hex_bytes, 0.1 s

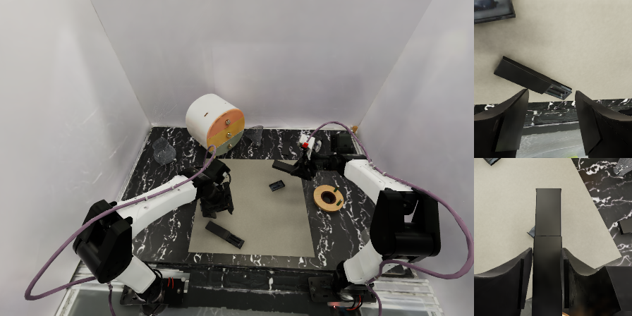R 207 669 475, -79 47 39, 43 -2 90, 34. L -74 721 321, 18 96 21, 96 -22 17, 56. Camera 817, -2 78 62, 100 3 0

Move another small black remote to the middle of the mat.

7E58737D27CB7FF821CBB7E97F68078257FB78C5E3
